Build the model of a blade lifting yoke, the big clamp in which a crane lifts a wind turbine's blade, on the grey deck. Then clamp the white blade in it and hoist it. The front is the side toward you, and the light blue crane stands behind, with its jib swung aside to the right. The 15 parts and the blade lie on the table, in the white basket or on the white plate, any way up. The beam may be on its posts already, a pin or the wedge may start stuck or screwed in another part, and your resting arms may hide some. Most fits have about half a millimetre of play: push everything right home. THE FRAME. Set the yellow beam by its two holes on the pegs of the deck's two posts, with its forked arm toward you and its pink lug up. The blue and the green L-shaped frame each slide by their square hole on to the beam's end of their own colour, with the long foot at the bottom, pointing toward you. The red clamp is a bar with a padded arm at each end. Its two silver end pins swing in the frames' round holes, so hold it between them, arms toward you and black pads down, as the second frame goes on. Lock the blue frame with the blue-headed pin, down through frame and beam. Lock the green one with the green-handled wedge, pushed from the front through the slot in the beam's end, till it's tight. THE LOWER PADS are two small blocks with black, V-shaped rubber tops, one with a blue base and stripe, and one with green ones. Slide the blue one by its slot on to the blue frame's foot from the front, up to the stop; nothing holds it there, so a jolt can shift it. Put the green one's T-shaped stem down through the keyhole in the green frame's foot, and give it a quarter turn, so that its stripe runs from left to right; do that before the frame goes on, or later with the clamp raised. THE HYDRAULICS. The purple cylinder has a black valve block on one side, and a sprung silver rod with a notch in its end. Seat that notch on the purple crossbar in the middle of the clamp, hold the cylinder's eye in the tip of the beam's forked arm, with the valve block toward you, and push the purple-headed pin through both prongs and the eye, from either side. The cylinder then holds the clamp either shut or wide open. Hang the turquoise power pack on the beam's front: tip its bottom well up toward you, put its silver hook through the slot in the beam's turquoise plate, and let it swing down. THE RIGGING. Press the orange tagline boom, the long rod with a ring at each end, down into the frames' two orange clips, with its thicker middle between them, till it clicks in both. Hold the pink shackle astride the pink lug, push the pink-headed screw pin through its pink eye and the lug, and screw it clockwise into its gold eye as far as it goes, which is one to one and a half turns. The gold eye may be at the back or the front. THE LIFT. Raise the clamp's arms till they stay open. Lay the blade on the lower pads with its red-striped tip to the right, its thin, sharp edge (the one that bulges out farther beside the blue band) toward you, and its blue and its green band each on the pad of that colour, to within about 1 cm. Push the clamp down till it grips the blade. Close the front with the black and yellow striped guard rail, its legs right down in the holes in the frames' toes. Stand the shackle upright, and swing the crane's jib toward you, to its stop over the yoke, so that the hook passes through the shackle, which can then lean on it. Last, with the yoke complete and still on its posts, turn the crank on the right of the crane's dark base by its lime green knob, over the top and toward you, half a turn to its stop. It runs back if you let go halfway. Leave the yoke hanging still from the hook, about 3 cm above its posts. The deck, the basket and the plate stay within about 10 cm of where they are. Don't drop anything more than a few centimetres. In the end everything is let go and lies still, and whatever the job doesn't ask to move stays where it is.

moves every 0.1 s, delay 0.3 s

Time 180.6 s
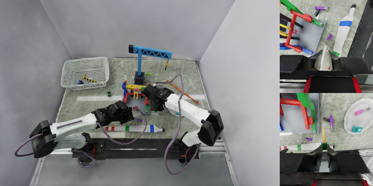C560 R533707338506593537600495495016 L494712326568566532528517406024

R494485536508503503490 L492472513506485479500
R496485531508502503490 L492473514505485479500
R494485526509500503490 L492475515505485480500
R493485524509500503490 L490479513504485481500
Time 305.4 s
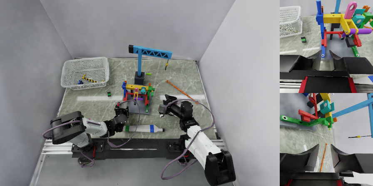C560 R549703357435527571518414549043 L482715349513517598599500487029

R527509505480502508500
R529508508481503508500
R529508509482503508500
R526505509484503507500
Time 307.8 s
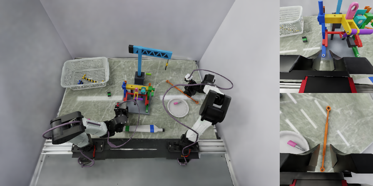C560 R594725387446566552560487579039 L481715349511517598599500488029

R499503499491503506500
R498503498491503506500
R498501497492503505500
R498500497493502505500
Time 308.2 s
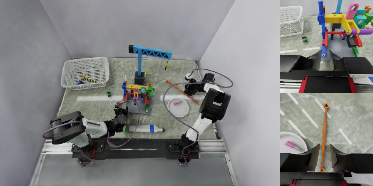C560 R596727388446568550563492577039 L481715349511517598599500488029

R497500495494502505500
R497499495495501504500
R497500495495501504500
R497500495495501504500
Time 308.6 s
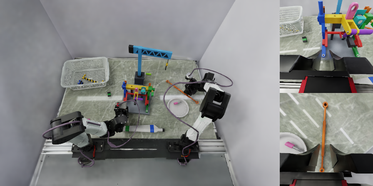C560 R596727389446568549564495577039 L481715349511517598599500488029

R497499496495501504500
R497499497496501503500
R497499497498500503500
R497499498
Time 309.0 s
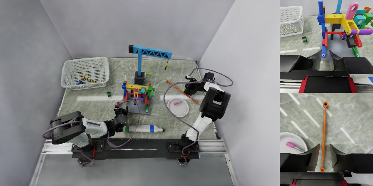C560 R596727389446569548565497576039 L482715349511517598599500488029

hold
R498499501
R498499501
R498499501
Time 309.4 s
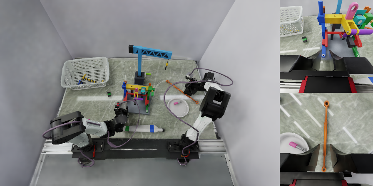C560 R596727388445570546565501576039 L482715349511517598599500488029

R498499501
hold
hold
hold
hold
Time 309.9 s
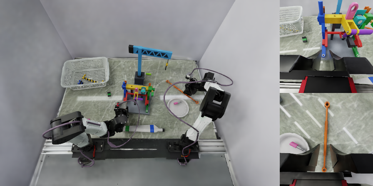C560 R595727388444569546565501576039 L482715349511517598599500488029

hold
R500503503500501498500 L500500504
R500505506500503497500 L500500509
R498508507500504497500 L501501514
R496513507499505496500 L501502518
R494518504497504496500 L500504521
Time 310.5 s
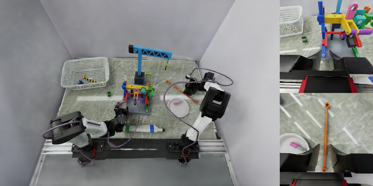C560 R595727388444568547565501576039 L482715349512517598599499488029

R496520502496504496500 L500505519
R499517501497503497500 L501503515
R501517500497503497500 L501502512
R500516499497503497500 L500502510
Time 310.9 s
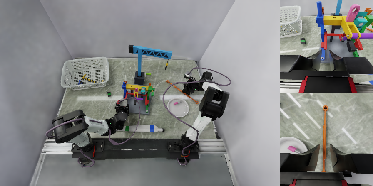C560 R593728391445568549566500575039 L483715353512517598599499488029

R499517499497502497500 L498502509501499500500
R499515498497502497500 L497503508
R499515498497502497500 L497502506
R499516498497502496500 L497502505
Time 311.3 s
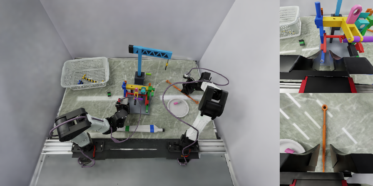C560 R592731392446568549567500574039 L483715355513517598599499487029

R500514497497502496500 L497501505
R500513497497502496500 L497501505
R502510496497502497500 L497502504
R503509496497502497500 L498501502
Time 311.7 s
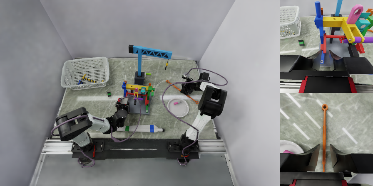C560 R591732393445568549567500574039 L483715356513517598599498487029

R503509496497502497500
R502509496497502497500
R502508496497502497500
R501506497
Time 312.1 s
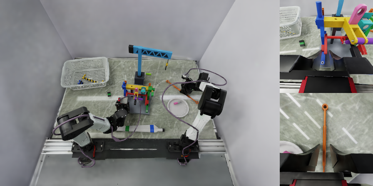C560 R591733393446568549567500574039 L483716357512517598599499488029

R501503499
hold
R500501500500500500462 L500501500500500501478
R500501499500500500462 L500501500500500501478
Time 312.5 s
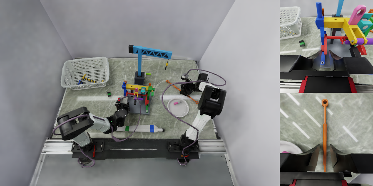C560 R591735392448571548568500573039 L483716357512516598599499488029

R499501498500499501476 L500501500500500500485
R499500498500499501489
R499500498500499501489
R499500498500499501489
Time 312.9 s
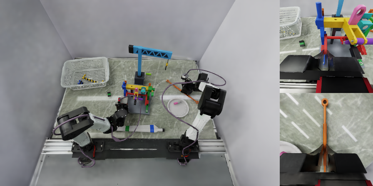C560 R592735392449571548568499573012 L483716357512516598599499488011

R499501498 L499501500500499500504
R499501498 L499501500
R499501498 L499501499
R499500498 L500500499
R499501498 L500500499
R498500498 L499501499
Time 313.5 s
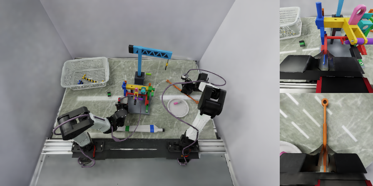C560 R592735392449571548568499573012 L483716357512516598599499488011

R498501498 L499501499
R499501499 L499501499
L499501500
R498495495497500501490 L498503499497500502500
R496490491495500502490 L497506498495500503500
R495475489495498502490 L497506497493500504500
R495461487495497502490 L497507496491500504500
R497458490497497500490 L497507496491501504500
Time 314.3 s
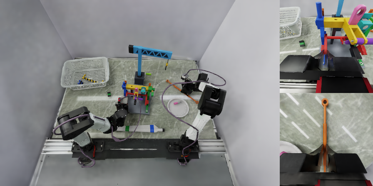C560 R591735392448571548568499574012 L483716357512516598599499488011

R496445497503494499490 L496507496491501504500
R496434503508491497490 L496506496490502504500
R494427505510488497490 L496506496490502504500
R495437506510490497490 L496507496491502504500
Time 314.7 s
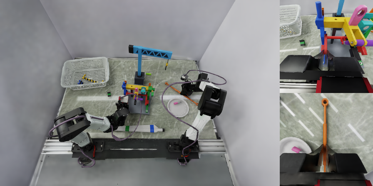C560 R589733385444573539566511575012 L483715357510521597599500490011

R489440502510489498490 L496506496491502504500
R483442498510488498490 L496506496491502504500
R478436498511486498490 L496505496490502504500
R483442502511489498490 L496506496491502503500
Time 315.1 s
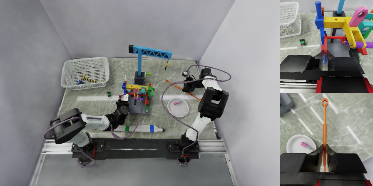C560 R589720386443573537560507580012 L483714357510526596599500490011

R480441500512489498490 L496505496491502503500
R476444496512489497490 L496505496490502503500
R471442493512487497490 L496504496489502503500
R477448497512489498490 L496505496490502503500
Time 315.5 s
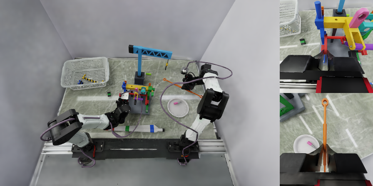C560 R584710384439572533551503586012 L483714357510530595599500490011

R476447496512489498490 L496504495490502503500
R474450493512489498490 L496504495490502503500
R467448490511487498490 L496503495489502503500
R473453493511489498490 L495504495490503503500
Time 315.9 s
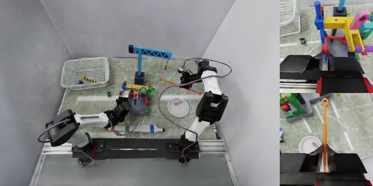C560 R577701382437572529541499591012 L483713357509535593599500490011

R472453493513489498490 L495503495489503503500
R471457490513488498490 L496502495488503503500
R467458488513486498490 L496501495488502503500
R466464489513486498490 L496500495486502503500
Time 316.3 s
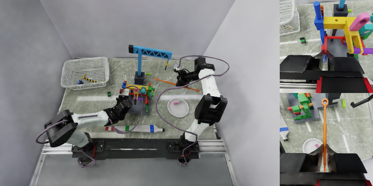C560 R568694379435572524530496595012 L483712358509541591599500490011

R472471492513488499490 L496499495484502503500
R483480495511492499490 L496497496482502503500
R489487497509494499490 L496497496481502503500
R494489498507497500490 L496496497481502502500
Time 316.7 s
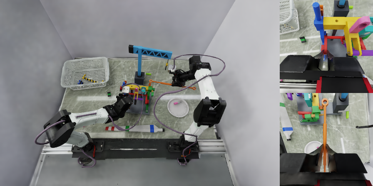C560 R559689375433571518517491598012 L483711358509549587599500490011

R496487500508498500490 L497495498481502502500
R497484503508499500490 L497493499481502502500
R497482504509499500490 L498492500481501502500
R497481504509499500490 L498491501481501502500
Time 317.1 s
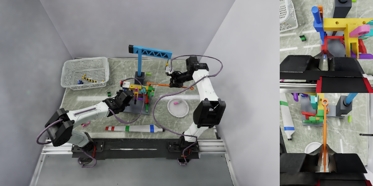C560 R556690373432572515512490599012 L483709359508561578599500489011

R497481504509499500490 L498491503482501501500
R498482504508499500490 L498493501487501500500
R498487503506499500490 L498493502489501500500
R499493504504500500490 L499493503491500500500
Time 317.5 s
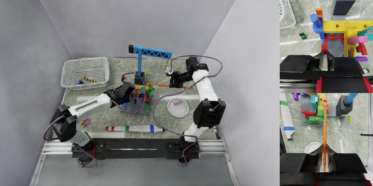C560 R555690373432571516512489599012 L483706360507575566599501489011

R500496504 L499491505491500500500
R500497504 L499491505492500499500
R500497502 L499492506493500499500
R500498501 L500492507495500499500
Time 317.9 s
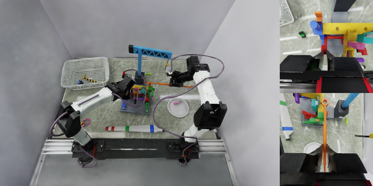C560 R555686373432571519511484598012 L484705362506582557599501489011

L500492507497500499500
L500492506
L500493506
L500493506
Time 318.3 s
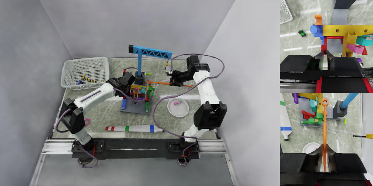C560 R555686374432570520511482598012 L484704362505586550599501489011

L499493506
L500493506
L500493505
L500493505
L500494505
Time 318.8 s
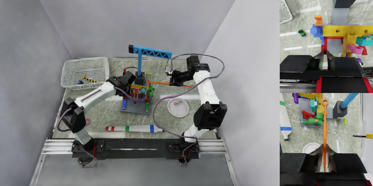C560 R555686374432570520511482598012 L484704363504587549599501489011

L500494505
L500494504
L500494504
L500495504
